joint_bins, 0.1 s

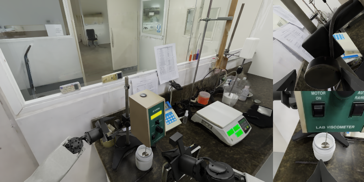R joints -16 -47 37 132 -59 -42 -22, 493 -47 218, 68 56 -46, 63 -77 0, 0. L joints 19 41 -26 -93 8 -17 25, 682 166 207, 63 -77 1, -57 -48 -67, 67. Torso joints -192. Base. Camera 150 59 690, 88 0 -48, 0 -100 0

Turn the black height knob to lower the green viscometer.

128 128 128 128 128 128 128 0 126 125 133 128 161 148 139 193 128 128 128 128
